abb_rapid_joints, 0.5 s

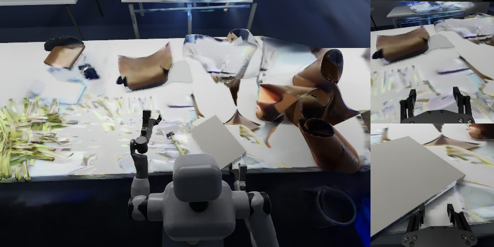R joints -48 16 -1 -114 16 -3 -12, 328 -280 17, 94 -6 -35, -7 -100 1, 44. L joints -11 12 -2 -115 -13 53 -6, 572 231 245, 95 -14 -29, -15 -99 0, 72. Camera -177 43 1282, 55 -1 -83, -2 -100 -1
T_ROB_R: MoveAbsJ [-47.7,16.2,-1.3,-114.3,15.8,-3.2,-12.1], vmax, fine, tool0;
T_ROB_R: g_MoveTo 44.5;
T_ROB_L: MoveAbsJ [-11.4,11.8,-1.8,-115.3,-12.5,53.1,-5.8], vmax, fine, tool0;
T_ROB_L: g_MoveTo 72.4;

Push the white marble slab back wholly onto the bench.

T_ROB_R: MoveAbsJ [-41.5,15.2,-3.5,-112.8,14.9,0.7,-13.1], vmax, fine, tool0;
T_ROB_R: g_MoveTo 45.7;
